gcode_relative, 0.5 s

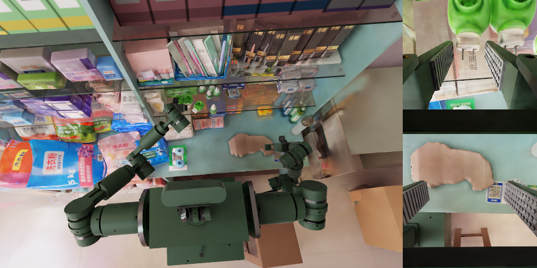R 317 -432 266, 31 1 -95, 3 -100 0, 85. L 575 86 301, 45 -3 -89, -7 -100 0, 39. Camera 10 -24 1397, 34 -1 -94, -7 -100 -2

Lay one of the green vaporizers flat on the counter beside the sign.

T2 G91 G1 X3.6 Y0.2 Z-4.7 A0.0 B0.4 C0.1 S18.3
